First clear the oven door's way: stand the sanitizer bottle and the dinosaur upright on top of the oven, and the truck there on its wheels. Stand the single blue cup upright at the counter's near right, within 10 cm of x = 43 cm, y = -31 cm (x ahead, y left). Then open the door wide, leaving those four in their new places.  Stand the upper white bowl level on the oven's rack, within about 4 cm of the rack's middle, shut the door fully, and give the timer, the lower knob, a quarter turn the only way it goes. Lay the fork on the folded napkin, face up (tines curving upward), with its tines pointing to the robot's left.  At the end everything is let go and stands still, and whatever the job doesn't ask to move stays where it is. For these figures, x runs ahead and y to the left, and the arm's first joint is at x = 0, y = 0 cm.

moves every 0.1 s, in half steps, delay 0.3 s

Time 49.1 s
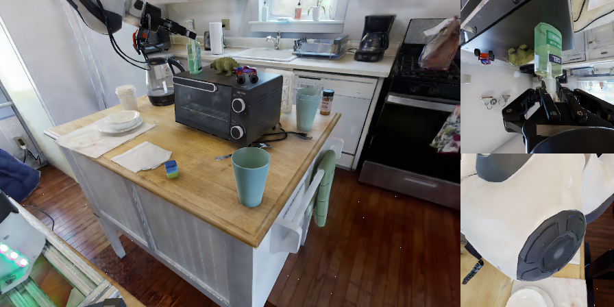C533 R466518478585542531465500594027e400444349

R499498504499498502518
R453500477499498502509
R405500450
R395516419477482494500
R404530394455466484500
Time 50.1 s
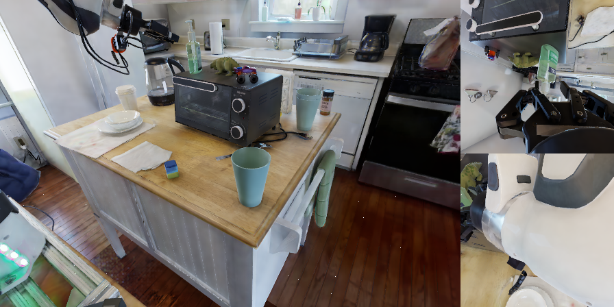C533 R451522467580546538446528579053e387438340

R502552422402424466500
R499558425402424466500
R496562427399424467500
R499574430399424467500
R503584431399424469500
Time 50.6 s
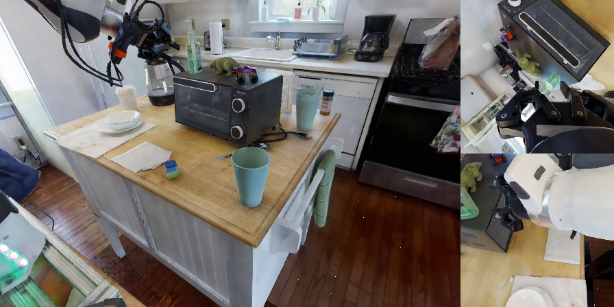C533 R453530453572556542434574515053e380436332

R501566448429446479500
R499546468459470490500
R493528485482486498500
R492520493491492501500
R492520493494496504500
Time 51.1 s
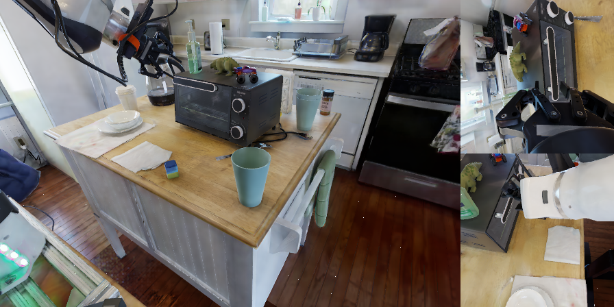C533 R454540444568564537455575452053e380436331

R492520493496498505500
R494518494
R497512497
R498508499
hold
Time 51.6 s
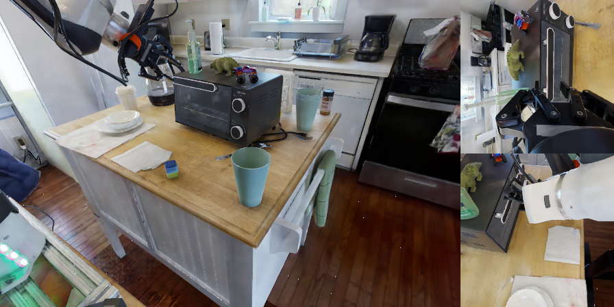C533 R453542443567565537457573447053e380436331

hold
hold
hold
hold
hold
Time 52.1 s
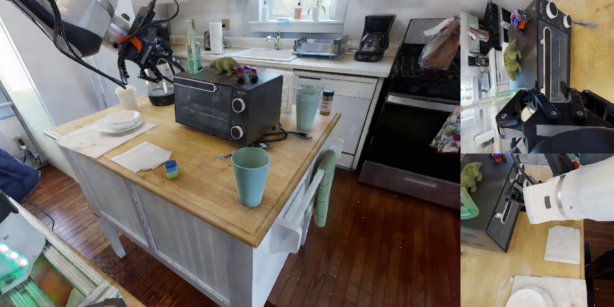C533 R453543442566566536456573447053e382436332

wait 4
R519514511
R537532521
R549544530
R557554537
R544542532503500499473
R529526527504500499473
R518510521505500498476
R512498515506500496485
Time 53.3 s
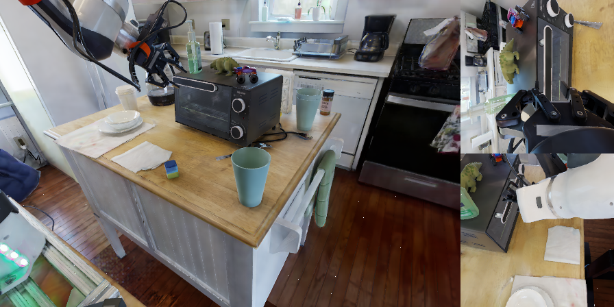C533 R459549445565567535456571446050e388437335

R499496497504502495494
R486500480504502495500
R471504462
R456506444
R441514426
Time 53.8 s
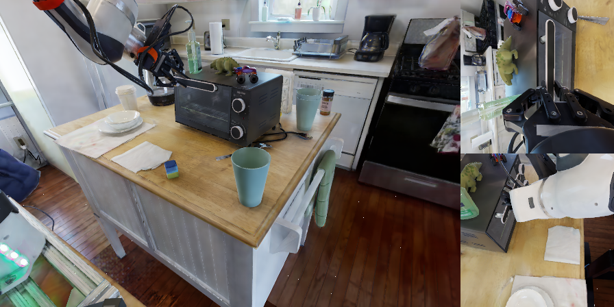C533 R460551446564567537455572447025e391438337

R430520414
R425532406503500497500
R424538403
R427544405
R432548409504500495500
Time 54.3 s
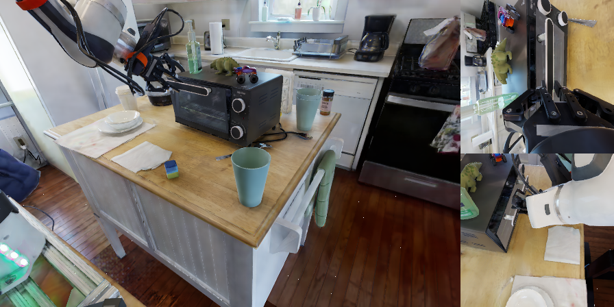C533 R454553439565566537456572447025e386437334

R440554417505500493500
R448560425505502493500
R457564436507502492500
R463568449507502492500
R471574462506500494500
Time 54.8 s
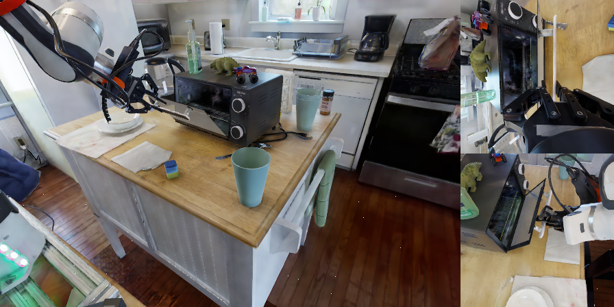C533 R440566423565567537456572447025e380436332

R474582472506500496500
R481582483
R486582491
R490572499
R494562504
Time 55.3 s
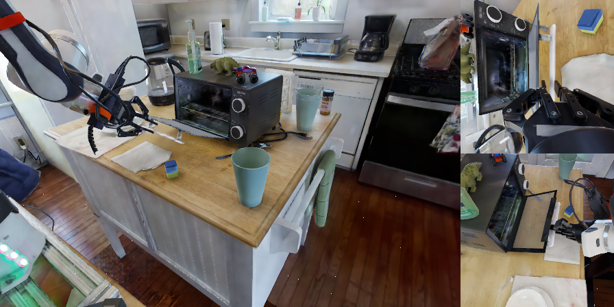C533 R434580414567564537457574448025e385437337

R499540510505498498500
R501520515507498498500
R501508515507498498500
R500502513507498498500
R500498511
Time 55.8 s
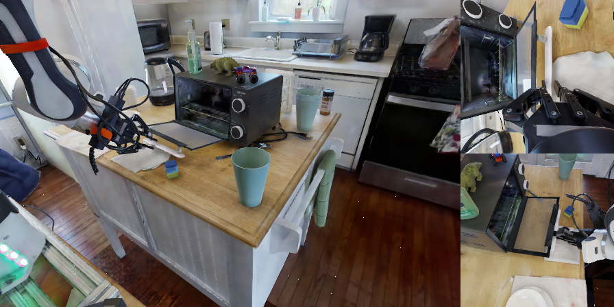C533 R433590412567565536457574448025e395441344

R499498508
R500500506
hold
hold
hold
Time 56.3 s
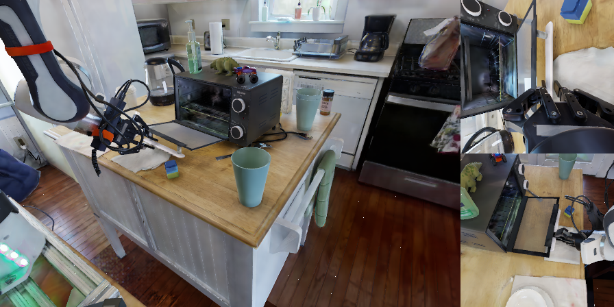C533 R433591414567563538458575449025e396442346

hold
hold
hold
hold
R457470477499504502500
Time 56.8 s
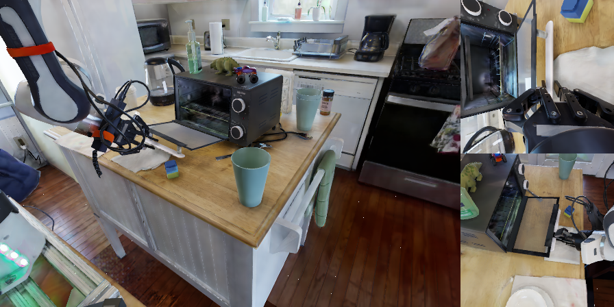C533 R433591414567563539458576450025e395441345

R417442454501506503500
R372448442518542515500
R347456440534576523500
R362456490540602542506
R386456541543616558506
R422452585537620570507
R455462586527588556500
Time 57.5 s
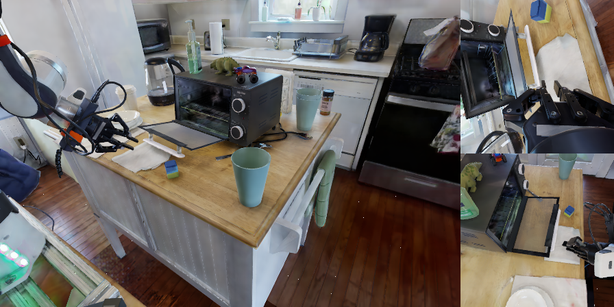C533 R412588408568569525436573474026e384439342

R464466597521588562500
R460472602515602567500
R449472620513620572500
R441472645508632562507
R434474657503640552507
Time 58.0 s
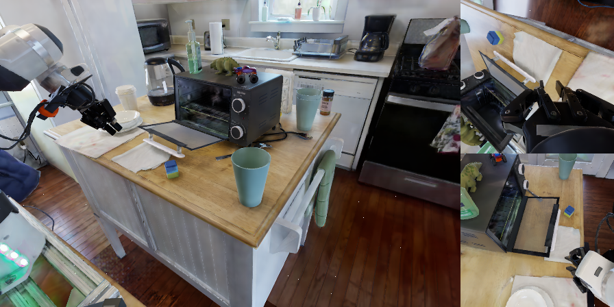C533 R400580422548588500419544539033e382439341

R427504661497628539506
R418530662494614530500
R432538616492574523500
R449530573492542516500
R468512537495520513500
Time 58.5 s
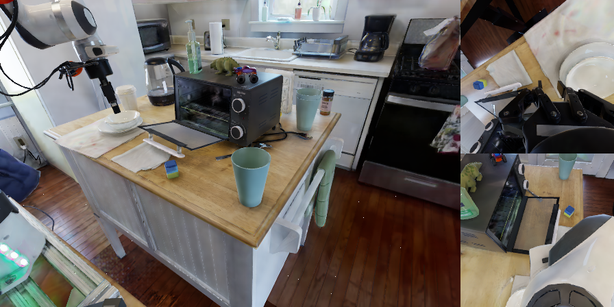C533 R393574447515597483467521592040e393446355

R480492521497512508500
R486480514500506506500
R486478510500504506500
R487482508500502506500
R491488501
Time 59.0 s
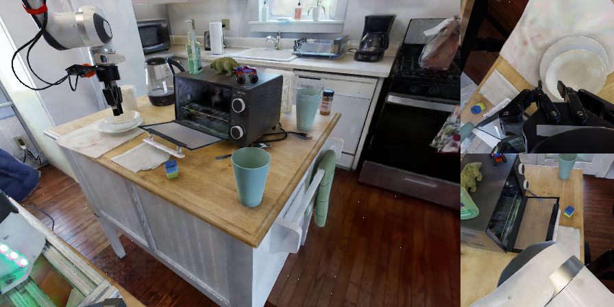C533 R388580455506597478483523596040e400455367

R496494499
R499498496
R502498494
R503498497
R503498497
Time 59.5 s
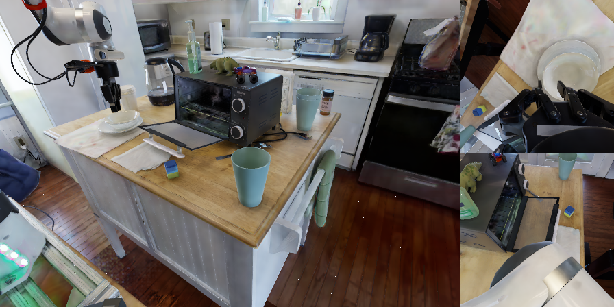C533 R386578457504597477484523596040e399455368

R503498497
R503498497
R503500497
R503500497
R503500497
